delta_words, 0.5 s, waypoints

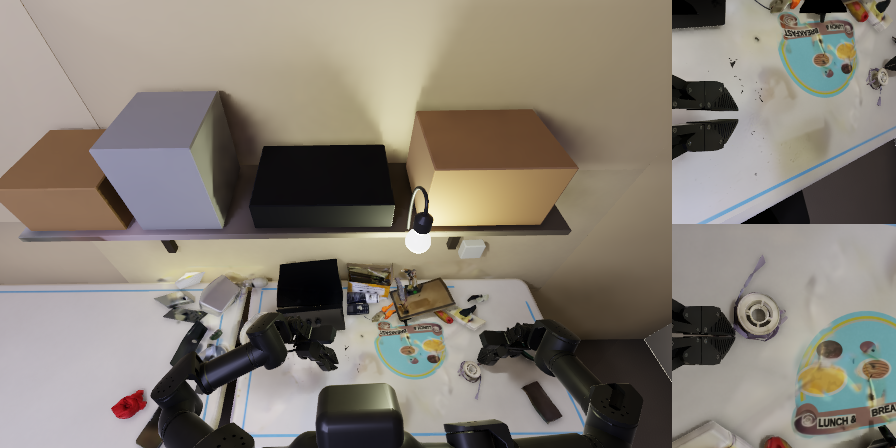R 518 1224 427, -24 97 -2, -5 0 100, 1. L -24 1144 387, 49 86 -11, -22 0 -97, 11. Camera 1256, -1 75 67, 100 1 0

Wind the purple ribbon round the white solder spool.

R left 19 up 2 away 30 tipaway 1 close 1 L right 0 open 1
